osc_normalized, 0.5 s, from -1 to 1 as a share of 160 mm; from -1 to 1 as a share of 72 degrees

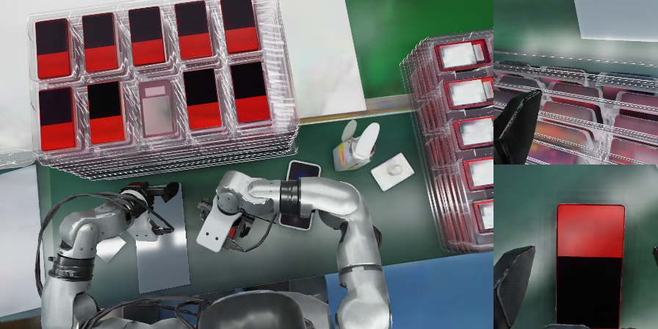R 182 57 53, -37 24 -90, 56 83 -1, 81. L 287 180 79, 39 -33 -86, 15 95 -29, 80. Camera 168 6 864, 17 -3 -99, -15 -99 0

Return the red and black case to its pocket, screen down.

[-0.044, 0.024, -0.194, 0.000, 0.000, -0.002, -0.99, 0.000, 0.000, 0.000, 0.000, 0.000, 0.000, -0.96]
